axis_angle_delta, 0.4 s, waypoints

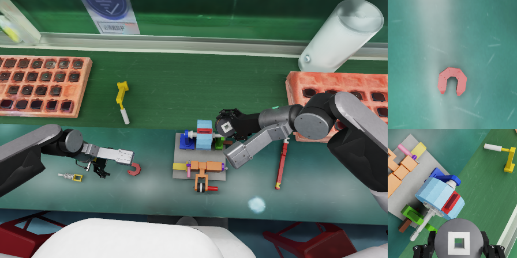R 351 -120 278, 21 54 -82, 66 53 52, 58. L 259 289 76, -4 -8 -100, -99 10 4, 70. Camera 142 -32 841, 33 1 -94, 4 -100 0

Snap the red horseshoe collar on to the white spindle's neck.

right position: 0.0 0.0 0.0; rotation: -0.14 -0.44 -0.89 0.1; gripper: 4.2
left position: 0.0 -4.7 -2.0; rotation: 0.49 -0.23 -0.84 11.6; gripper: 7.0
